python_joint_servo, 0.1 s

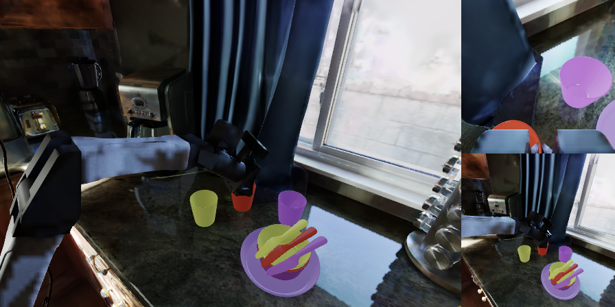R joints -7 122 107 -25 12 17, 564 -95 81, 73 -30 -62, -46 -88 -11, 2. Camera 131 -381 490, 68 56 -47, 64 -77 2
arm.servo_j([-0.129, 2.124, 1.866, -0.428, 0.206, 0.304])
arm.gripper.move(0.002)

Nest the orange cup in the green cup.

arm.servo_j([-0.128, 2.103, 1.936, -0.502, 0.210, 0.302])
arm.gripper.move(0.000)
